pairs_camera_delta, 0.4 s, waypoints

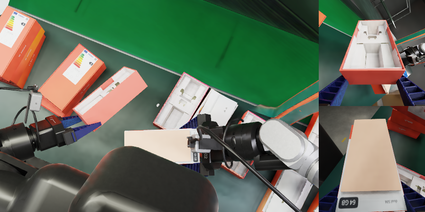R 59 110 1053, -80 14 59, -4 -98 19, 91. L -169 35 998, 87 -34 35, 43 20 -88, 85. Camera 1175, 0 -19 -98

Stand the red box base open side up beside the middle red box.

R: position x=+0 y=+0 z=+0 rotation rx=+0.0 ry=+0.0 rz=+0.1 grip=-11 | L: position x=+21 y=-14 z=+40 rotation rx=+16.4 ry=-18.9 rz=-6.3 grip=-11
